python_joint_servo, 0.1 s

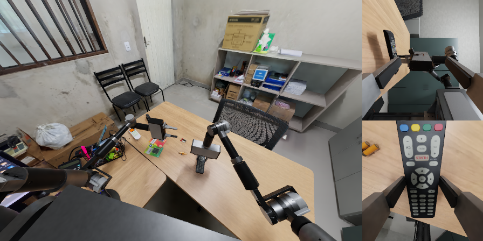R joints 140 -103 -123 -64 19 108 39, 540 -12 76, 5 5 -100, -1 -100 -5, 48. L joints -109 -77 103 -78 -105 80 -5, 604 176 207, 1 -100 0, 0 0 100, 68. Torso joints 551. Base. Head 14 43. Camera 139 20 767, 71 18 -68, 24 -97 0
right.servo_j([2.449, -1.799, -2.151, -1.111, 0.338, 1.878, 0.683])
right.gripper.move(0.048)
left.servo_j([-1.910, -1.349, 1.793, -1.362, -1.836, 1.395, -0.088])
left.gripper.move(0.068)
torso.move(0.551)
base.move(0.000, 0.000, 0.000)
head.move(0.251, 0.749)

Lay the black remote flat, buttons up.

right.servo_j([2.427, -1.799, -2.192, -1.036, 0.309, 1.815, 0.680])
right.gripper.move(0.042)
left.gripper.move(0.067)
base.move(0.000, 0.000, 0.002)
